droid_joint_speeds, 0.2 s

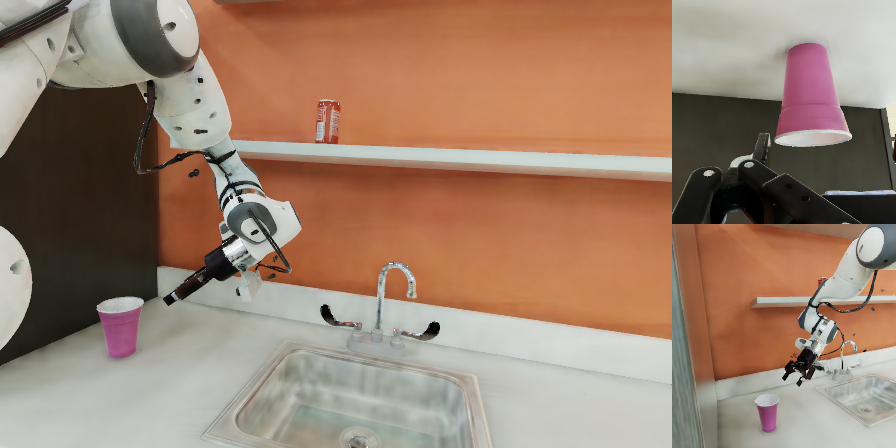R joints 11 34 -11 -105 59 104 -142, 555 207 145, -25 76 -60, -95 -30 1, 87. Camera -95 -344 450, 96 25 -15, 26 -96 6

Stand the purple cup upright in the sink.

[0.03, 0.03, 0.03, 0.04, -0.02, -0.01, 0.00, 0.00]
